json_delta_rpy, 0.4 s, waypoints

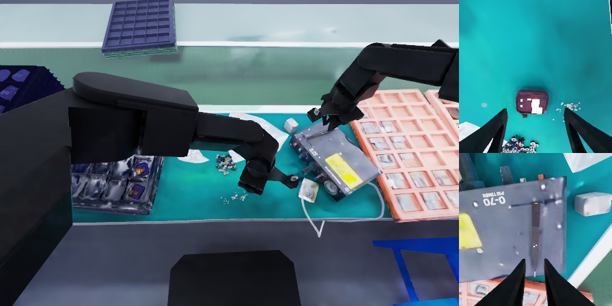R 593 -302 106, 0 -1 -100, 95 32 0, 21. L 449 -65 34, -1 1 -100, -89 46 1, 63. Base. Camera 221 22 603, 50 -3 -87, -5 -100 1

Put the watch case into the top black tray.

{"right": {"position": {"x": 0.0, "y": 0.2, "z": 0.0}, "rotation": {"roll": 0.0, "pitch": 0.0, "yaw": 0.1}, "grip": 0.22}, "left": {"position": {"x": 2.5, "y": -0.3, "z": 1.6}, "rotation": {"roll": 0.0, "pitch": -0.3, "yaw": 0.0}}}
